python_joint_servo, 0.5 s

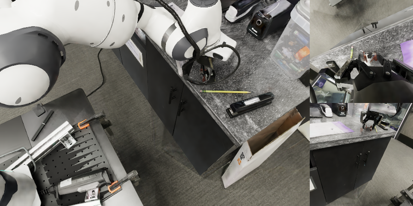R joints 13 45 -9 -86 1 143 25, 765 54 18, 20 -8 -98, 34 94 -1, 64. Camera 367 -263 706, 22 39 -89, 87 -49 0
arm.servo_j([0.221, 0.783, -0.159, -1.506, 0.013, 2.490, 0.445])
arm.gripper.move(0.064)

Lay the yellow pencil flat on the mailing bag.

arm.servo_j([0.215, 0.783, -0.151, -1.501, 0.017, 2.480, 0.439])
